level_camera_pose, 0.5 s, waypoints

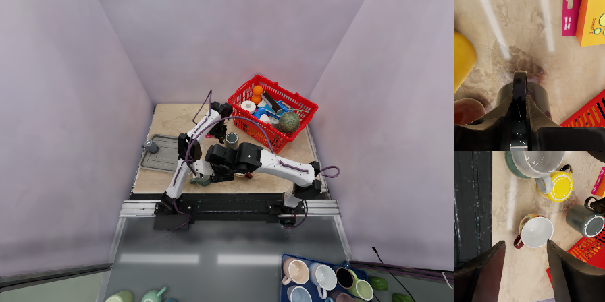R -19 675 274, -43 88 20, -14 -29 95, 52. L -29 861 555, -14 99 2, 24 1 97, 14. Camera 969, 0 88 48, 100 0 0
R495669318457588520486471595052 L493715389486599502524501597014

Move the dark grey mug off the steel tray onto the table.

L498728389490599505525498597000
